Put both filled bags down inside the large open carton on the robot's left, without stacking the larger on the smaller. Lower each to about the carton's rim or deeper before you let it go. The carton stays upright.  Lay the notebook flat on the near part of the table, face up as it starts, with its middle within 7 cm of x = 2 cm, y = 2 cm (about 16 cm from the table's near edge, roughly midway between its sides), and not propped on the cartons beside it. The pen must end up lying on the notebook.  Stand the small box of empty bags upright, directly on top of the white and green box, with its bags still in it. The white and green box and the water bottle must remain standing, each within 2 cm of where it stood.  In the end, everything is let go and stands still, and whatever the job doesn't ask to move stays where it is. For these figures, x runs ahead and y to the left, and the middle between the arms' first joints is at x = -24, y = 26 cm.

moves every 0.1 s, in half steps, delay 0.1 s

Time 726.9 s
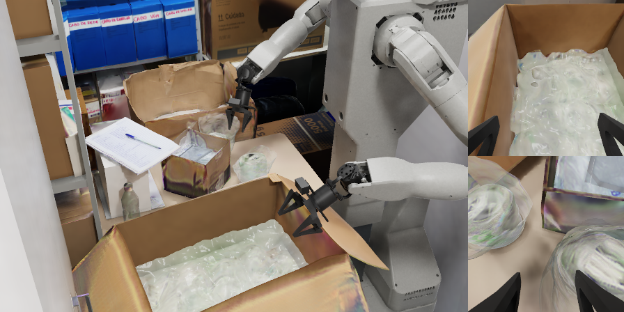C536 R498808716481580443405501532049e584736821 L532774549419550470465499594089e683759573

R497514495
R499516498
R496516499
R497514497
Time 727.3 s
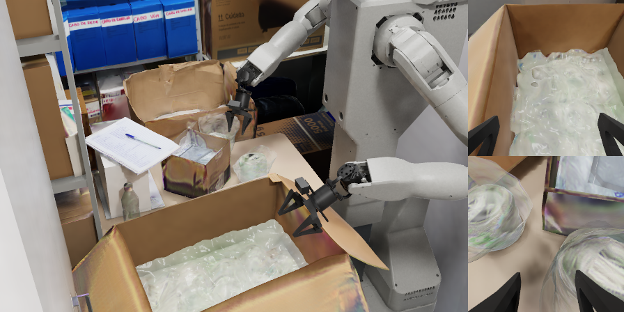C536 R498810715481579442405501532049e584738820 L532774549419550470465499594089e683759573

R499512498
R499506498
hold
hold
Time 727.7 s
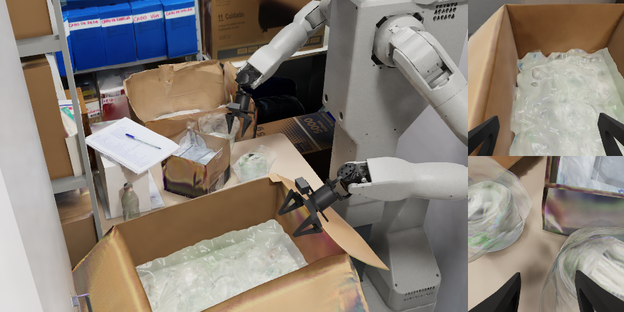C536 R498812715481579442405501532049e584739819 L532774549419550470465499594089e683759573

hold
hold
R498500499498500501460
R500500500498500501460
R502502501500500500465
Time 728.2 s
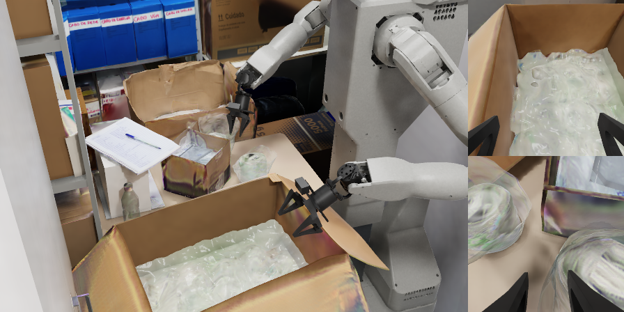C536 R498812715481579441405500532035e584739819 L532774549419550470465499594089e683759573

R499500502500500500485
R499500502500500500488
R502500501500500500489
R500500500500500500490
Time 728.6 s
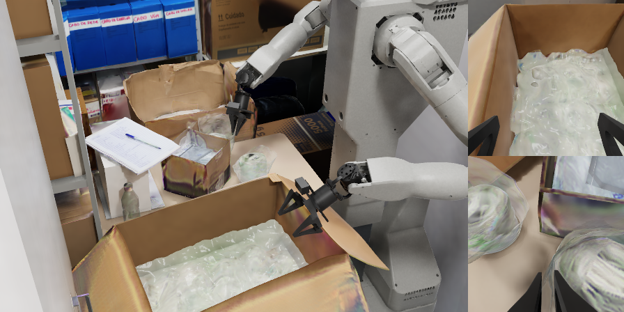C536 R497811715480578441405499532011e584739819 L532774549419550470465499594089e683759573

R500500500500500500490
R506482502
R510462503
R517430505
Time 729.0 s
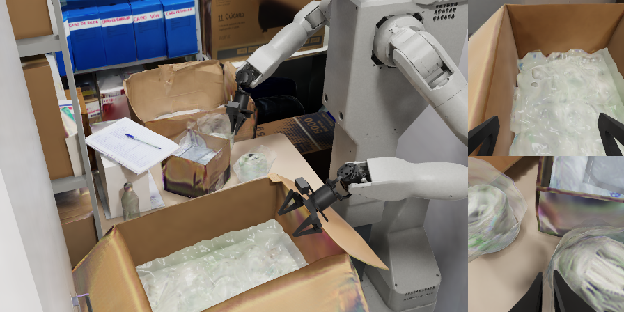C536 R497810716479578442406499533009e584738819 L532774549419550470465499594089e683759573

R527406501498498499492
R526394503495498503493
R531398507495498503493
R534392505491498502493e556474516
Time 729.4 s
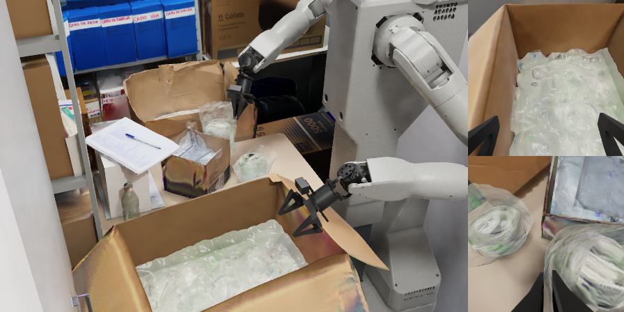C536 R499793716478577440406499533007e586730824 L532774549419550470465499594089e683759573

R534378504487498502493e573498506
R529370500480498505493e585522493
R530380498476500506493e590542482
R521392500473502507493
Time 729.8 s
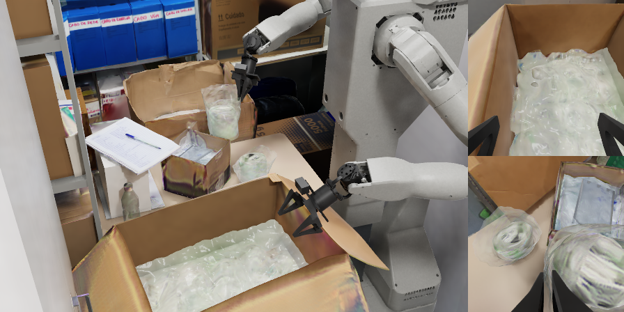C536 R503772717478571433405500531007e595728825 L532774549419550470465499594089e683759573

R511400499475502507493
R504442499486500504493
R503480497e515526485
R502498499e508522488
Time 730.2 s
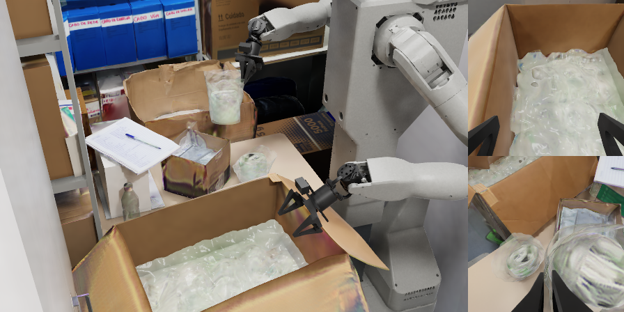C536 R505757718475561425405501532007e606734822 L532774549419550470465499594089e683759573

R496492499
R494492500
R498496499
hold
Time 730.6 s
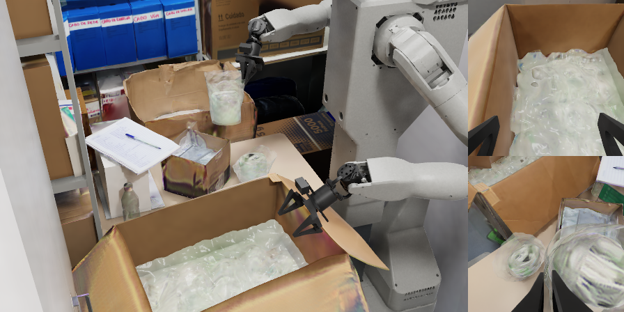C536 R505757717476561425405501532007e606736821 L532774549419550470465499594089e683759573

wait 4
R496498486
R493498473
R489496451
R484490437e435514494
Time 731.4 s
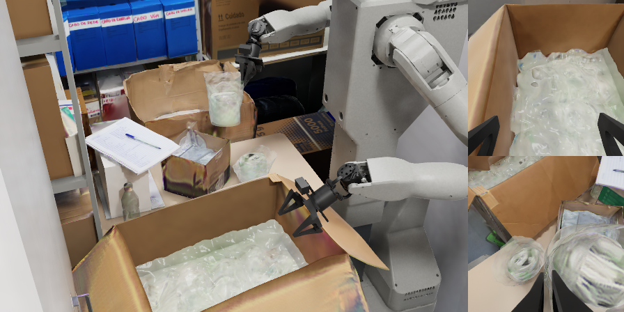C536 R504757714475561425405501533007e603738820 L532774549419550470465499594089e683759573

R480486432e423510495
R476484431499498504493
R474484430
R475486426e408500488
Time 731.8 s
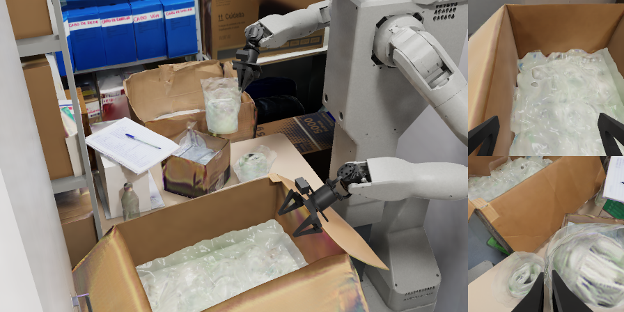C536 R502757702476560424405502532007e591740819 L532774549419550470465499594089e683759573

R472486421499498502493e401502482
R472486417e396508472
R469486410e393522461
R466486401e390532448
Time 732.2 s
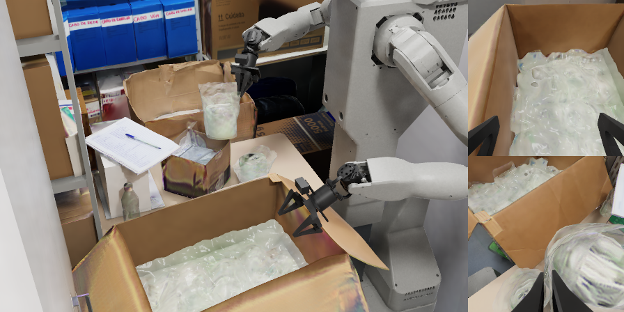C536 R501755691477559423405502530007e580741817 L532774549419550470465499594089e683759573

R464486392499498502493e386540434
R462486383e381548422
R461484375e376552411
R460484364e371554399
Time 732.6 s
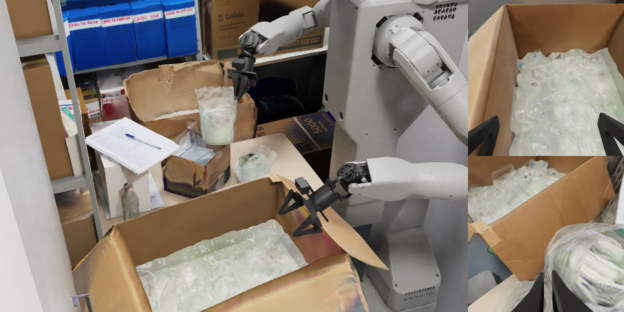C536 R498755683477560423404501529007e570744812 L532774549419550470465499594089e683759573

R460482356e367554390
R457482351e363550382
R459482345501496502493e361546375
R458482339503496503493e359542366
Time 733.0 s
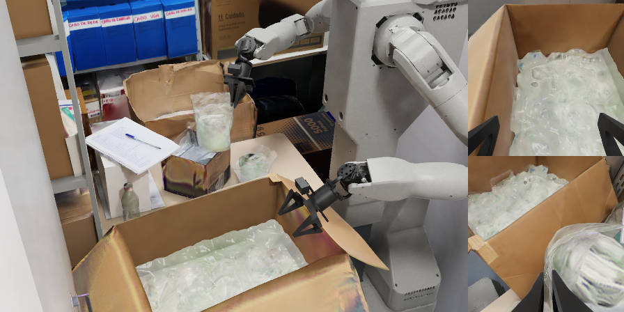C536 R495755672477560423405502530007e560750804 L532774549419550470465499594089e683759573

R466482364503496503493e375522392
R466482362503496503493e376518388
R466482362505496504493e375504392
R465484361505498504493e373494391
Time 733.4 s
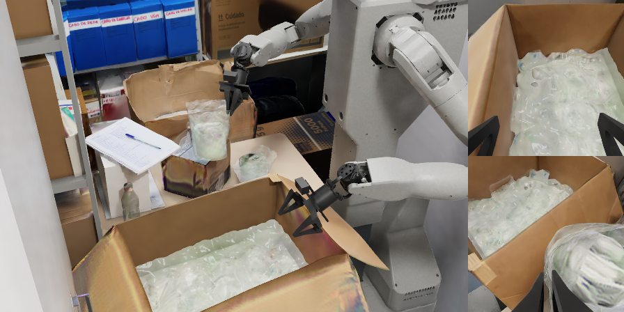C536 R492755659478560423404502529007e549753794 L532774549419550470465499594089e683759573

R465484361505498504493e373484391
R464486363506498502493e375476392
R463488365506500502493e379470391
R463488367508500502493e384466388
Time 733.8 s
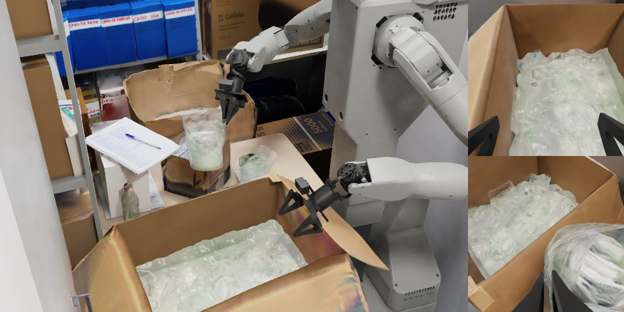C536 R489755645478561424404502529007e537753783 L532774549419550470465499594089e683759573

R464488369508500502493e390464388
R464488369508500502493e398464384
R466488372508500502493e406462384
R469488383508500502493e418464392
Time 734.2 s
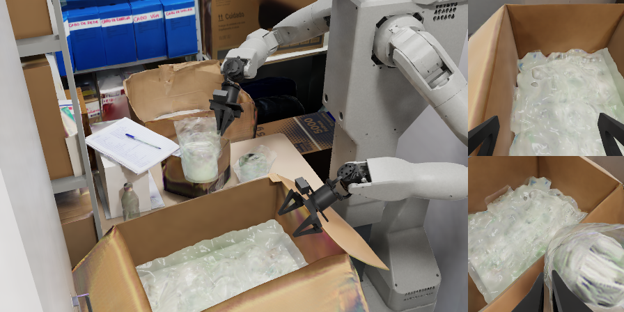C536 R485755629478564426404502529007e524750770 L532774549419550470465499594089e683759573

R471488390506500502493e432468395
R473486399504500501493e445470401
R480488417504500501493
R481492428
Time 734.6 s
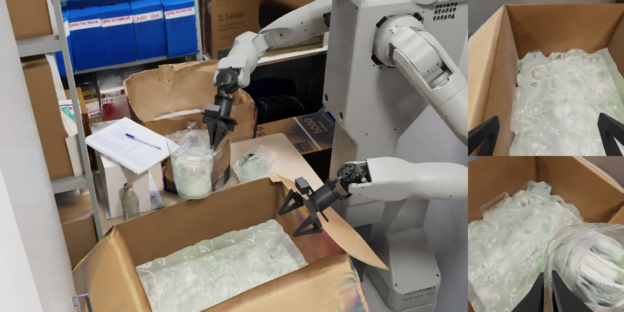C536 R480755610479567429405501530007e513744752 L532774549419550470465499594089e683759573

R483500427504502499493e466470428
R487504430e462458435
R482492424504500499493
R472480421
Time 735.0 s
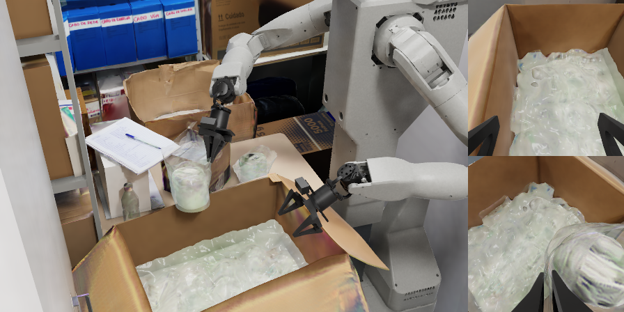C536 R477757598480570431405502530007e507740740 L532774549419550470465499594089e683759573

R481490426504502501493
R489502428e473452432
R491506431505500497493e470440435
R479496428504500499493e474438430
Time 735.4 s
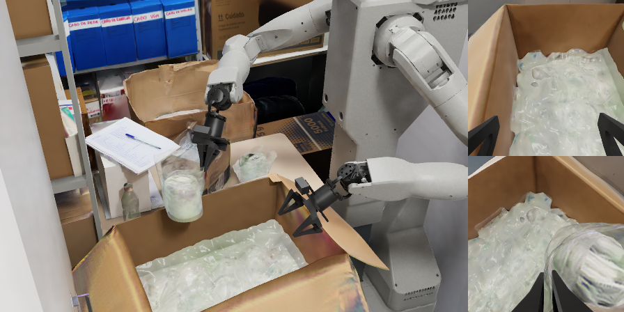C536 R475757584480572433405502531007e504735726 L532774549419550470465499594089e683759573

R466480424503502505493
R480494426503502503493
R491520431504500499493
R495540438507500498493e496460434
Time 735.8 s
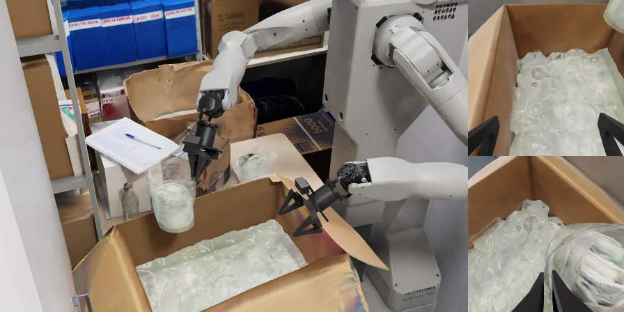C536 R468755571477573435406500533007e501726713 L532774549419550470465499594089e683759573

R494554448507502498493e496458441
R487556465506502500493
R478536467501502502493
R491556481504502499493
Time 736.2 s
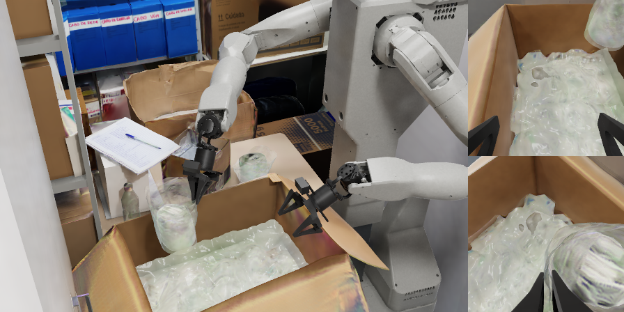C536 R468767562479576438406502533007e501723702 L532774549419550470465499594089e683759573

R503574490507502498493
R504574495e510506480
R504580499505502497493e509508482
R499574502507502498493
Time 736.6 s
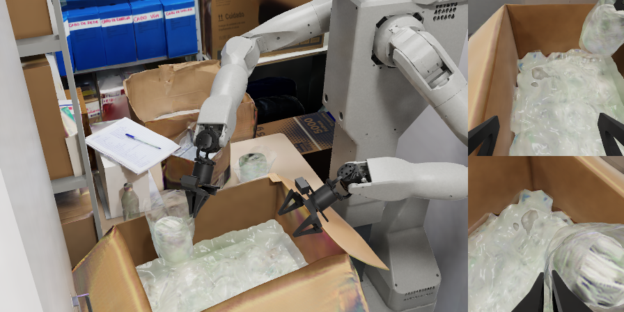C536 R468780561479578441406501534007e504725697 L532774549419550470465499594089e683759573

R497564497
R499564496504502501493
R503572497
R503574497505502497493
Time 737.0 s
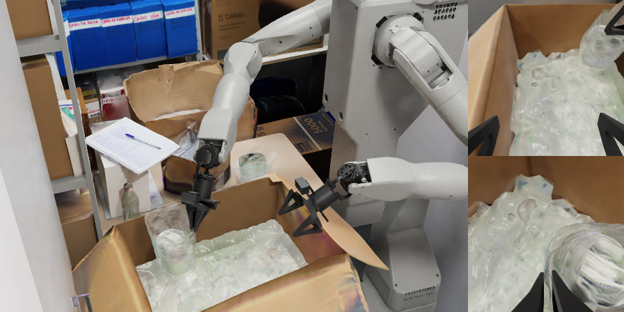C536 R467792561478579443407501536007e506728694 L532774549419550470465499594089e683759573

R504576499505502497493e532542474
R506572500507500498493e534544474
R508566500
R510554501
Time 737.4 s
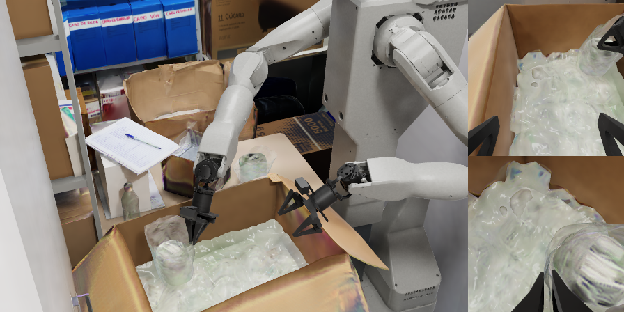C536 R466806561479581445407501537007e511734690 L532774549419550470465499594089e683759573

R506532500502502499493
R497516497
R495516495
R499520498
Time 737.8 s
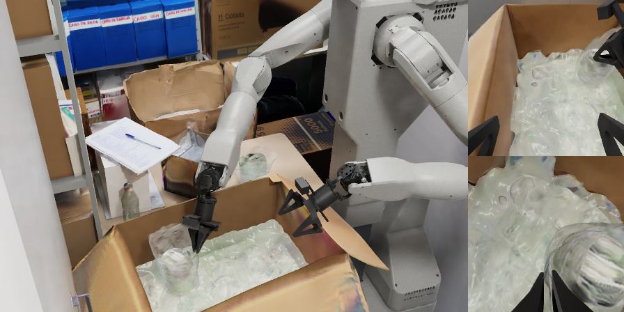C536 R468813561480582447407502538007e514738688 L532774549419550470465499594089e683759573

R502522501504500501493
R504520499e517518490
R502518499e518520488
R508524500
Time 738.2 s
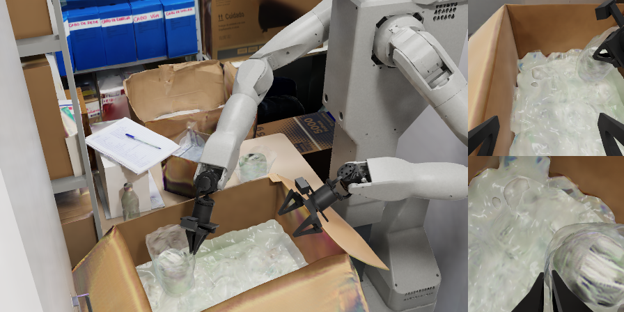C536 R466814560478582447407499538007e516738686 L532774549419550470465499594089e683759573

R508526502
R504514501
R502506499
hold
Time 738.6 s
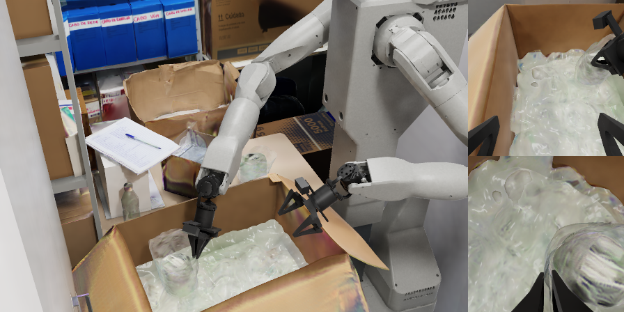C536 R468819561479583448408501538007e518741685 L532774549419550470465499594089e683759573

hold
hold
hold
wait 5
R499490502500500500540
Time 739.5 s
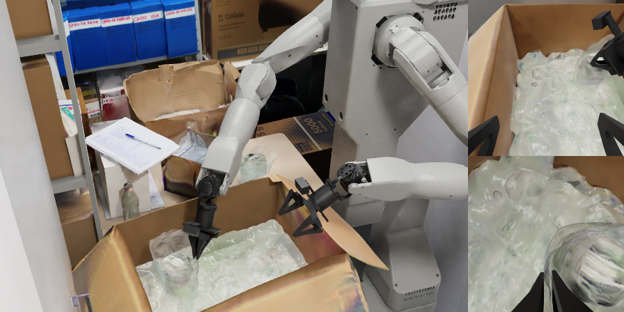C536 R468819561479583448407501538007e518741685 L532774549419550470465499594089e683759573

R501480502498500499540
R499456510496502501540
R503434511493500502540
R497420524493500502540
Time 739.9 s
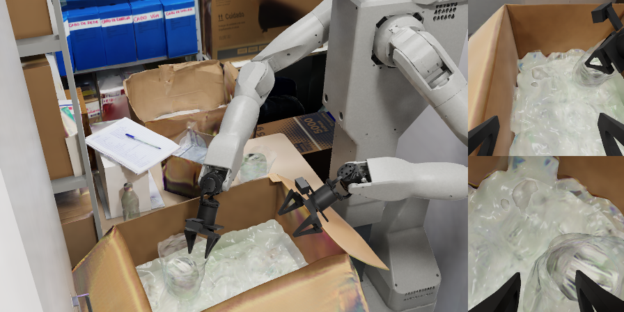C536 R470812558479581445407501537056e516740687 L532774549419550470465499594089e683759573

R492412529493502502526
R498410537493504504509
R507412540491502504500
R520438554493504502500
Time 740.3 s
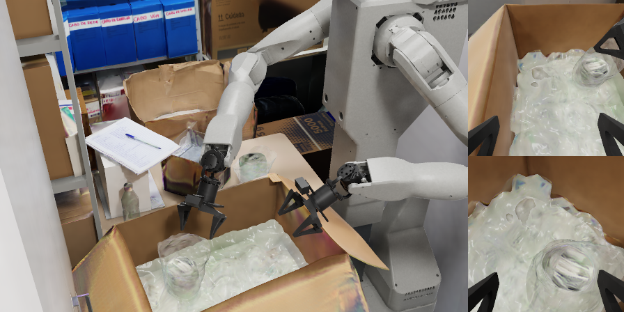C536 R469793562475576440408500538089e510738699 L532774549419550470465499594089e683759573

R519460566498508501500
R521484572500508500500
R530506577501508498500e492508579
R534518578502510499500e495506577
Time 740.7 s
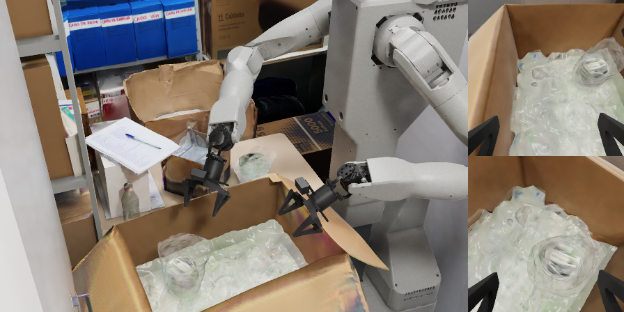C536 R472781572470573439410499543089e507739712 L532774549419550470465499594089e683759573

R528512577502510499500
R521504572500510500500
R525508574498510499500
R531514575501510498500e505508570
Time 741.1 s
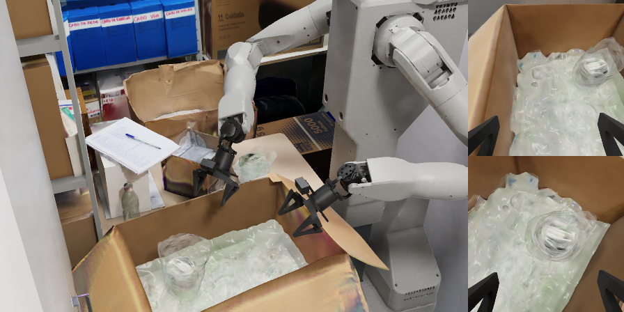C536 R477782584466573441412498548089e507741724 L532774549419550470465499594089e683759573

R534520578503510497500e505504570
R531514575502510499500
R523504571499510502500
R525508574500510500500
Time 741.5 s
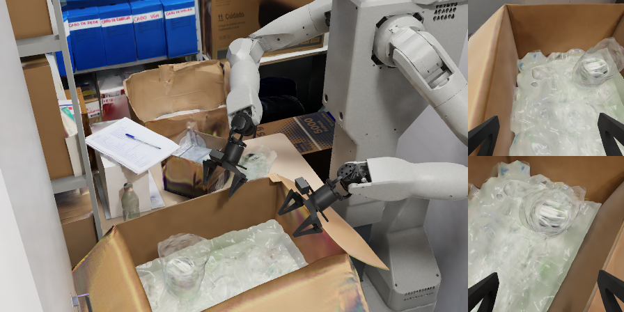C536 R483783599461573444417498555089e509743738 L532774549419550470465499594089e683759573

R531514575501510498500
R533516576501510498500
R531512575501510498500
R529510575502510499500
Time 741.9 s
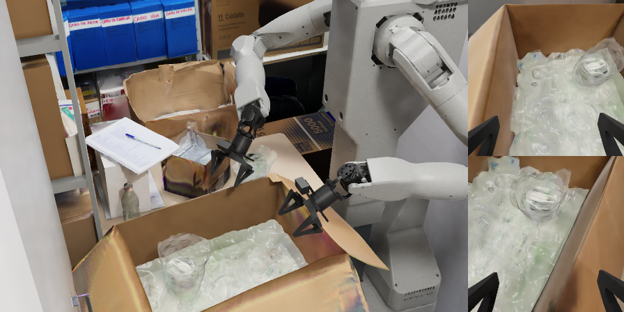C536 R489784612456572446421497561089e512745749 L532774549419550470465499594089e683759573

R529510575502510499500
R529514573501512498500
R531516573501512498500
R533520574501512498500
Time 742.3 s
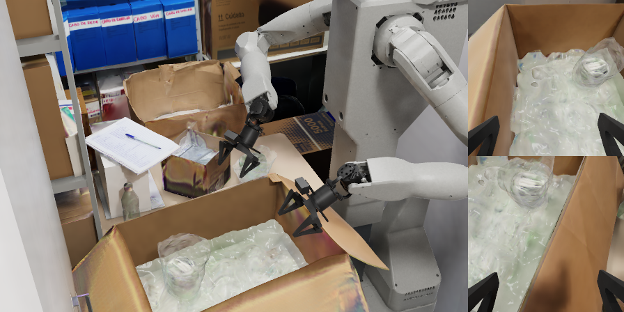C536 R493784623452571449425497566089e516746759 L532774549419550470465499594089e683759573

R531518573501510498500
R531520573502512499500e555526563
R529524575502512499500e588554564
R538530579502514499500e636590562
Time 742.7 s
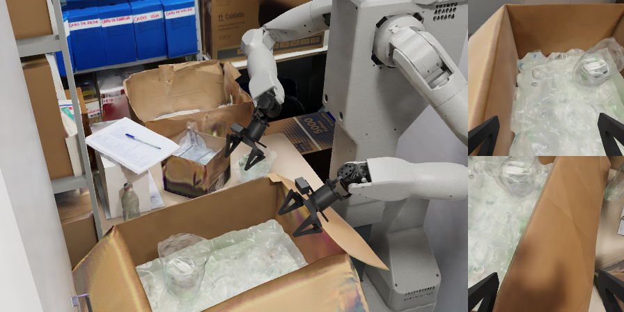C536 R497786636448571452430498572089e523749770 L532774549419550470465499594089e683759573

R551542591503516497500e710636551
R557546606503520497500e720626558
R556550624503524497500e728610569
R562556640503528497500e731592580
